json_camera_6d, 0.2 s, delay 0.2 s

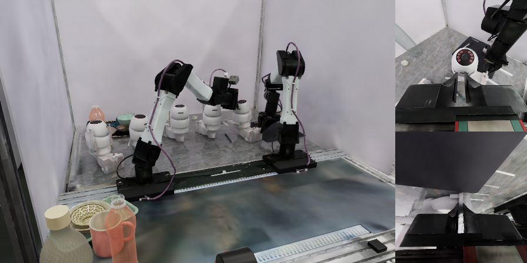R 325 -6 1484, -14 96 24, 55 28 -78, 10. L 187 -128 1460, 55 -9 83, 83 19 -53, 16. Camera 584, 0 -93 -37
{"right": {"position": [0.325, -0.006, 1.484], "rotation": [0.820, -0.022, 0.572, 0.555, 0.277, -0.785], "gripper": 0.010}, "left": {"position": [0.187, -0.128, 1.460], "rotation": [0.108, -0.978, -0.176, 0.828, 0.187, -0.528], "gripper": 0.016}}

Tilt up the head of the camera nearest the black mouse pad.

{"right": {"position": [0.326, -0.006, 1.484], "rotation": [0.822, -0.023, 0.569, 0.552, 0.275, -0.787], "gripper": 0.000}, "left": {"position": [0.238, -0.184, 1.488], "rotation": [0.020, -0.950, -0.310, 0.789, 0.206, -0.579], "gripper": 0.016}}
